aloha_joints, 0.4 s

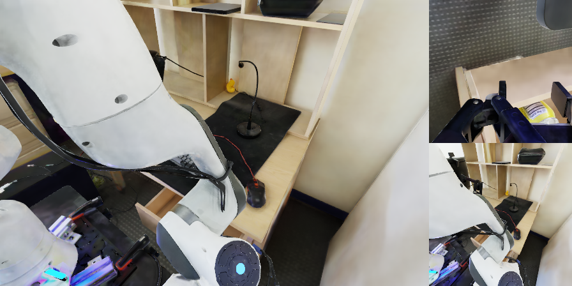R joints -53 24 -5 -141 40 147 -91, 239 -317 -5, 16 34 -93, 6 94 35, 55. Camera 67 -469 631, 64 44 -63, 57 -82 1
[-0.929, 0.424, -0.090, -2.462, 0.692, 2.563, -1.591, 0.63]

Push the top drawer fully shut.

[-1.160, 0.755, -0.018, -2.203, 0.823, 2.381, -1.837, 0.01]
